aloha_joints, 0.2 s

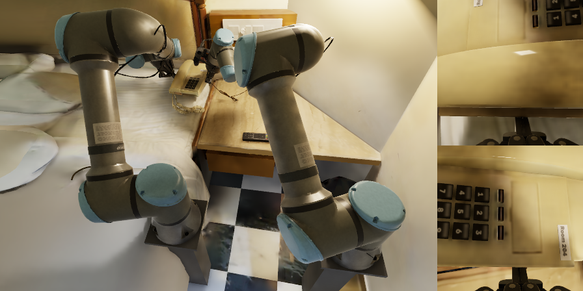R joints 115 -37 69 -151 -79 301, 724 291 129, 36 38 -85, 93 -13 34, 0. L joints 105 -45 79 -136 -114 112, 743 466 133, 27 -37 -89, -93 12 -34, 0. Camera -338 3 851, 65 17 -74, 16 -98 -8
[1.824, -0.786, 1.382, -2.380, -1.995, 1.954, 0.00, 2.008, -0.642, 1.207, -2.627, -1.385, 5.251, 0.01]

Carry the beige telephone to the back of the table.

[1.736, -0.841, 1.486, -2.468, -1.981, 1.864, 0.00, 1.936, -0.732, 1.368, -2.693, -1.343, 5.184, 0.00]
